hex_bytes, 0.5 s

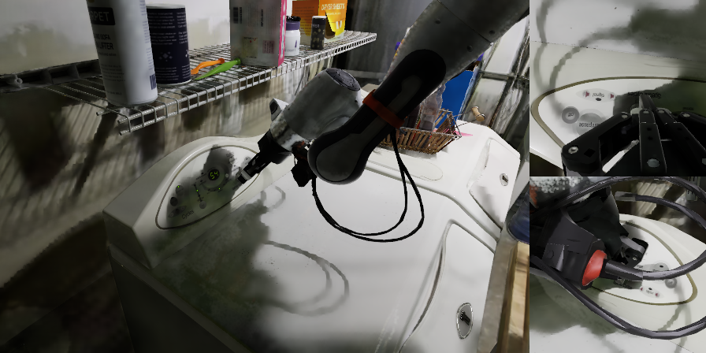R -30 426 696, -53 81 26, -44 0 -90, 0. Camera 498, 3 51 86, 100 -5 0

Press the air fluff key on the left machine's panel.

7E47F2847800800800FED
